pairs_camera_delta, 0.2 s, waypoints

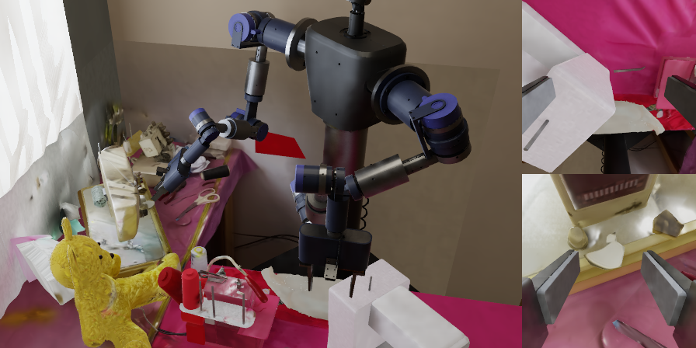R -363 66 2076, -65 63 43, 1 -56 83, 49. L 166 271 1421, 0 83 56, -97 -12 19, 90. Camera 1359, 0 -83 -56

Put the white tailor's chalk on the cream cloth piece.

R: position x=-30 y=+16 z=+12 rotation rx=+0.2 ry=-2.5 rz=+3.7 grip=-44 | L: position x=+0 y=+0 z=+0 rotation rx=+0.1 ry=+0.0 rz=-0.1
